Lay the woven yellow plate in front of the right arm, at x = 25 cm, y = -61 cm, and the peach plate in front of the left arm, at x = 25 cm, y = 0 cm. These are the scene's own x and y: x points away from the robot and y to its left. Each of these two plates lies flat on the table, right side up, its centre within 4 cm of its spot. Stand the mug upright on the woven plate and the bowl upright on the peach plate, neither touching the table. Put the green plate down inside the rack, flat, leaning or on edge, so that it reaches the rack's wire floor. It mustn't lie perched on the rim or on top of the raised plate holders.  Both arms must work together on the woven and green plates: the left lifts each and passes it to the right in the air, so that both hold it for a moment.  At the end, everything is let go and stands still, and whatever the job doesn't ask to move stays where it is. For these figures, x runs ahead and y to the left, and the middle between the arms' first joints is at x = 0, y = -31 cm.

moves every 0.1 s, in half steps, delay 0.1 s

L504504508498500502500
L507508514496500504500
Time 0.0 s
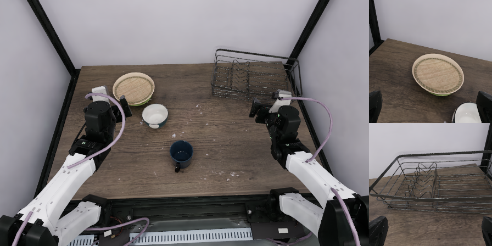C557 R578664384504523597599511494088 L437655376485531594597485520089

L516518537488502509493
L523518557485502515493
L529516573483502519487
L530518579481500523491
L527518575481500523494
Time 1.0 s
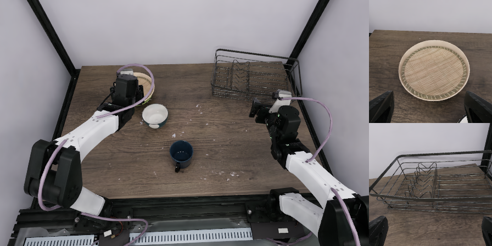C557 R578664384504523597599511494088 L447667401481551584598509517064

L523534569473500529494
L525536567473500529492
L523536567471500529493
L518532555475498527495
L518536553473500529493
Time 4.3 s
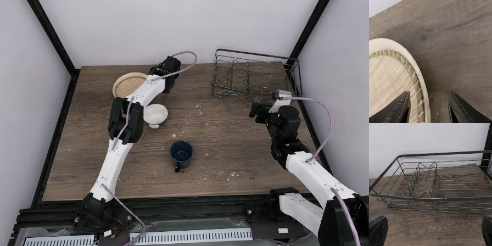C557 R578664384504523597599511494088 L467702437462572558588548499035

L494536496502496510500
L490538496500496508500
L486540493500496508500
L484542491498498508500
L475542487494498508500
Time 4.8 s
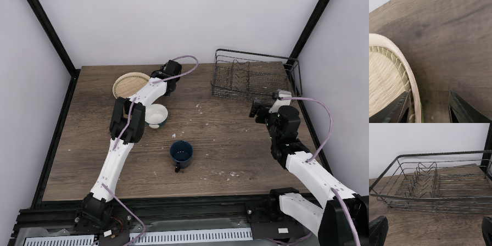C557 R578664384504523597599511494088 L467707437459570558587550500035

L465534484494498506500
L459528480492498502504
L449528474490498498500
L437528469486496493512
L427530469485496487509
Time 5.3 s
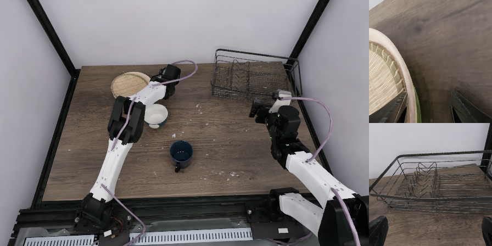C557 R578664384504523597599511494088 L464709436459568560586551501040

L431524471487496483513
L439520471487498483508
L467488478489498485508
L493456486492500490500
L512422493496498490505
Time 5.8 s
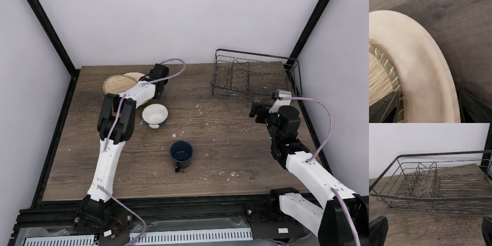C557 R578664384504523597599511494088 L457709435465573559590543500056

L524388499501498488500
L526360505507496480500
L524354501509494474500
L501382482504492464500
L483400469500490454500
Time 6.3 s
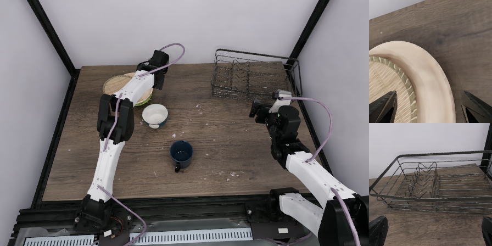C557 R578664384504523597599511494088 L460694437471575559593536501060

L464414460498490446500
L444420461501486440500
L432436457501486438500
L436450457501488438500
L442458457505490436500
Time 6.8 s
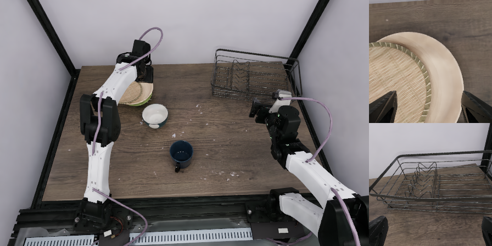C557 R578664384504523597599511494088 L451684431489583555599508507060

L448458464509492434500
L446456465511492434500
L443452471515492435500
L443450471515492435500
L445452469515494437500
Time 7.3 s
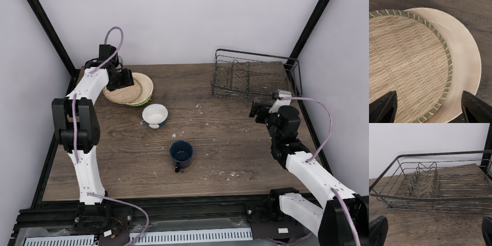C557 R578664384504523597599511494088 L435684422513584552595475517060

L447452468515496437500
L449452468515496437500
L452454466515496437500
L456456466515496437500
L461462468513498437500
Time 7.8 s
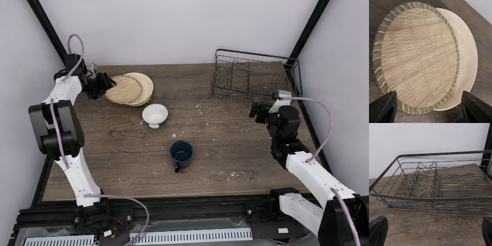C557 R578664384504523597599511494088 L420684415535575556579444525060

L467464470513498437500
L475474475513498437492
L483492477511498438492
L497500484508500448495
L506510494508502460500
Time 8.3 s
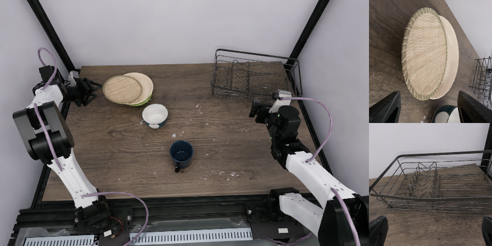C557 R578664384504523597599511494088 L410683410553558562555421527052

L512514501505504468500
L512516503505504474500
L508518500503502476500
L504516498503502480500
L504514498503502484500
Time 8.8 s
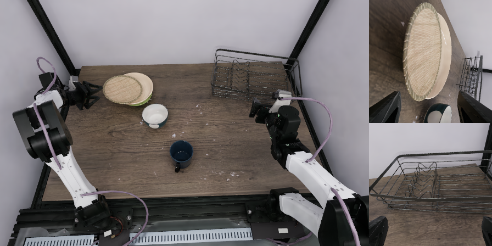C557 R578664384504523597599511494088 L411686410560550563545414526052

L506514500503502486500
L508514500503502488500
L508512498503502488500
L508508496500502490500
L508504496500504490500
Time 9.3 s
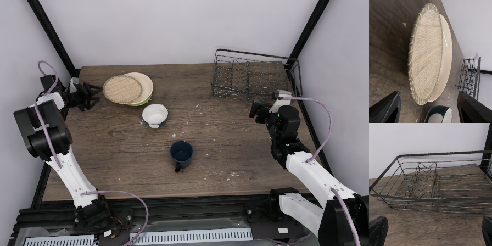C557 R578664384504523597599511494088 L410688411560548564542413525052

L508502496500504490500
L508502496500504490500
L508502494500504490500
L508500496500504490500
L508500496500504490500
L508500496500504490500
L508500496502504490500
L508500496502504490500
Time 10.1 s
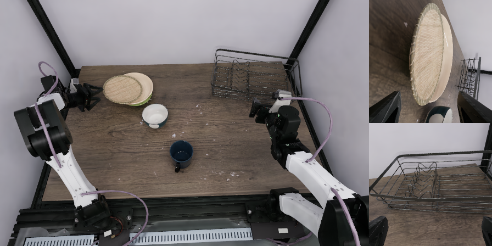C557 R578664384504523597599511494088 L410689411561548563542413526052

L506500496500502492500
L506500496500502494500
L506502494500502494500
L506502494500502494500
L506502494500502494500
L506502494500502494500
L506502494500502494500
L506502494500502494500
L504502494
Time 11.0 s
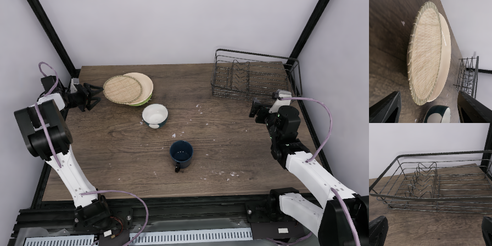C557 R578664384504523597599511494088 L411688411562547563541412525052

hold
hold
hold
hold
hold
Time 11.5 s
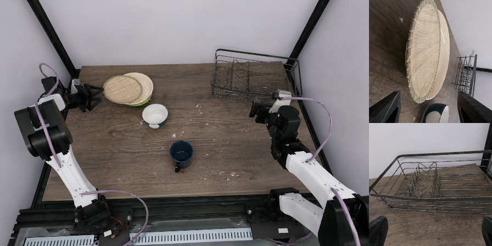C557 R578664384504523597599511494088 L412688411563545563539411524052

L498508502
L500516504
L502534508500500496500
L504546510
L504540510
L509532514502500498494
L513518519506502500494
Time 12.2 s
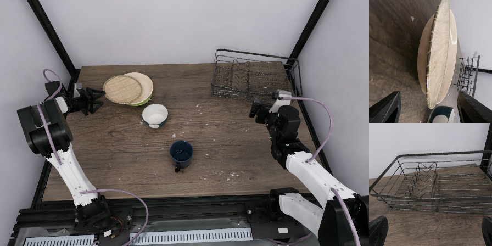C557 R578664384504523597599511494088 L412695411564544563537411526052

L515510519506502500500
L517510519
L523508519
L527506519
L527506519
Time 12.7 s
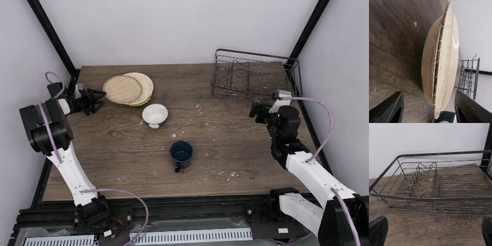C557 R578664384504523597599511494088 L412698414564543564536410524047

L519506515
L517506517500500502495
L517506517
L515506517
L513506513
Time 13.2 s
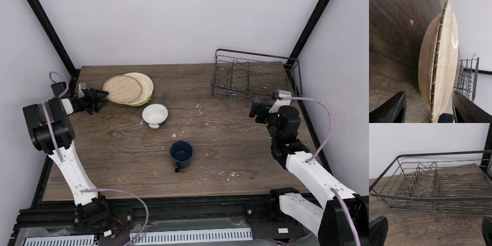C557 R578664384504523597599511494088 L414698415565542564535409524042

L510506510
L506504510
L506504510
L506504508
L506504508
L506504508
L506504508
L506504508
L506504508
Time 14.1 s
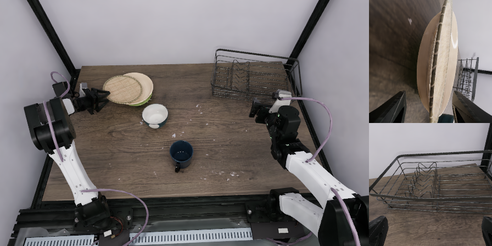C557 R578664384504523597599511494088 L415698416565541564535409523042

L504504508
L500502506
L496500506
L494498506
L496498506
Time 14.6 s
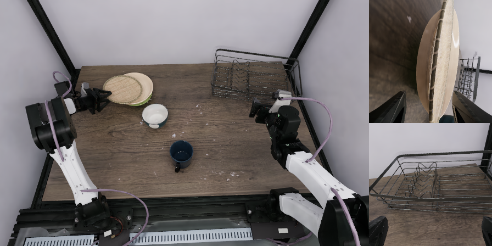C557 R578664384504523597599511494088 L416699416565542563536410524042

L496498506
L496498506
L496498506
L496498506
L496498504
L496498504
L498496504
L498496504
L498496504
L498496504502500500460
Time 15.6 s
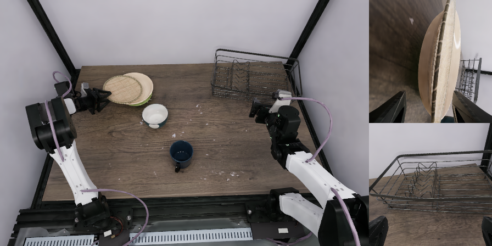C557 R578664384504523597599511494088 L416699416564543563536410524042

L498496504502500500460
L498494504502500500476
hold
hold
hold
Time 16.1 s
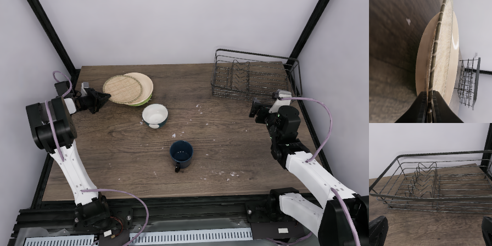C557 R578664384504523597599511494088 L416699417565542564536410523004

R494498498498498504500
R486498497496498510500
R468496493491494524500 L496490498
R450490490486490535500 L496478498
R438478489486488543495 L494450494
R434468489486488549495 L494420490
R450472492488492541500 L496418490
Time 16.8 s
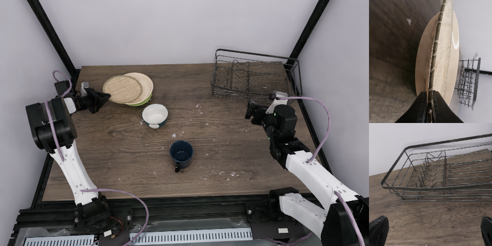C557 R572666382496531595597523496086 L416699417565543563535410525004

R454480490486492539500 L509394482
R456482490486492537500 L517376479510502502497
R450478490488492538500 L525364473512502501497
R446472492488490539495 L550378466512502499497
R448472492488490539495 L570404459510502494497
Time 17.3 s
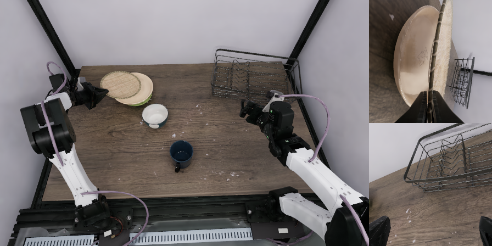C557 R564665380485538591590543497083 L417686415563544563536410526004

R450472492488490539500 L592434450504502492497
R460476494491494532500 L576454465506504492497
R458478494491492530500 L569452471510500494497
R456478494491492532500 L565446475514498495497
R450474496488490536500 L576442465516498495497
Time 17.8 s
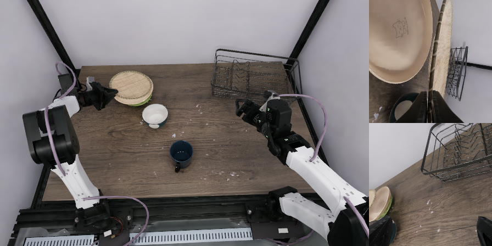C557 R557664378474540588581559497079 L431681407566543561532410529004

R460476498491492530500 L563438477518500497497
R458474496491492530495 L567434479520500497497
R456474496491492532495 L565440479518498495497
R448474494488490534500 L578448468516496495497
R458474496491492528500 L565448473516498495497
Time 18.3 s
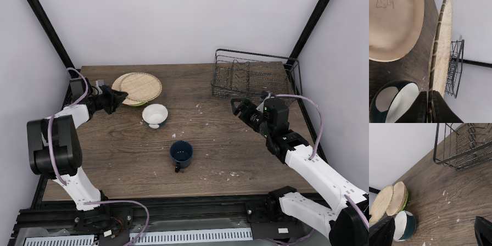C557 R550663377464541584570571496075 L444678401567541562530409529004

R458472496491492530500 L563442477518498495497
R456470496491492532500 L561440479518496495497
R450470494490490536500 L571444469518496493497
R458470498495492530500 L561448475516498495497
R456464498495492532495 L563446475518496493497
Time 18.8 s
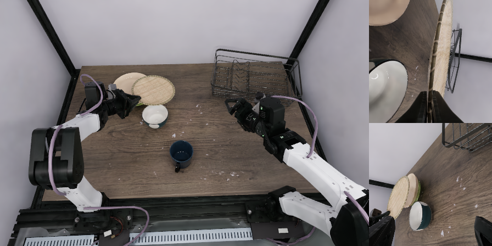C557 R544663375454542579558581491075 L458676395568539562527408528004

R454462500496492534495 L559444479518494493497
R448462498494490538500 L571448469516494491497
R456462500499492532500 L559448475516496493497
R454462500496492534500 L557444477518494491497
R454464498496492534500 L549446480518492491497
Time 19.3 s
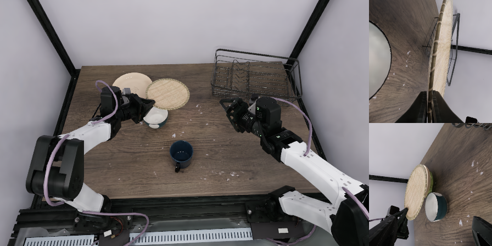C557 R537662374445539574545588487070 L472674389570537561525407528004

R452466498494490534500 L551448478518492491497
R458470498495492530500 L547448480518494491497
R462472498497492528500 L535448486518494491497
R466472496497492526500 L524448491518492491497
R468474497499492524500 L520450491518494493497
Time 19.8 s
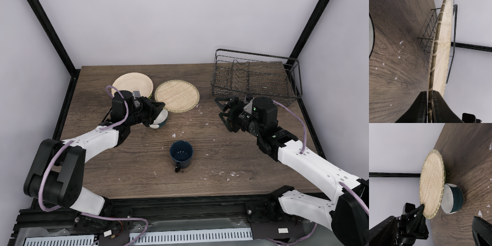C557 R531660373438534571532593484070 L482673385569536563523407528004

R472478497497494520500 L520450491518496493497
R474484497497494518500 L518450491518496493497
R478488497497494514500 L514452493518496493497
R480488497499494514500 L512452491518496491497
R480488497499494514500 L512452491518498491497
